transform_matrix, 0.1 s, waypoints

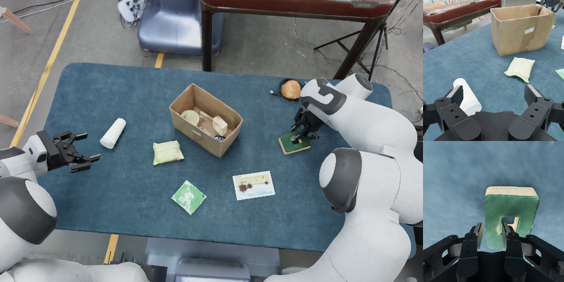R 589 -301 48, -11 36 -93, -93 -37 -4, 29. L 409 410 171, 57 -62 -53, -74 -68 0, 85. Camera 66 -10 1087, 40 3 -92, 10 -100 1
right matrix: 0.356 -0.929 -0.106 0.589 -0.857 -0.369 0.361 -0.301 -0.374 -0.038 -0.927 0.048; gripper: 0.029
left matrix: 0.357 -0.737 0.575 0.409 -0.390 -0.676 -0.625 0.410 0.849 -0.002 -0.529 0.171; gripper: 0.085

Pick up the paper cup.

right matrix: 0.660 -0.744 -0.104 0.588 -0.700 -0.660 0.274 -0.250 -0.272 -0.108 -0.956 0.165
left matrix: 0.363 -0.728 0.581 0.409 -0.383 -0.685 -0.619 0.410 0.850 0.002 -0.528 0.170
